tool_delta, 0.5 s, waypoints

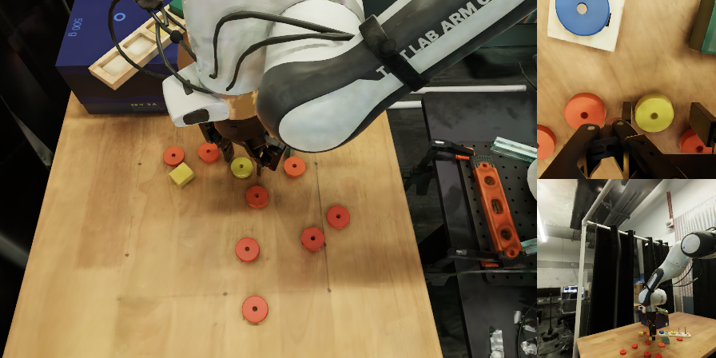R -36 534 303, 1 100 -1, 89 -1 -45, 53. Camera 554, 0 89 45, 100 0 0

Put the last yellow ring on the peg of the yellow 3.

R495496508501501501499
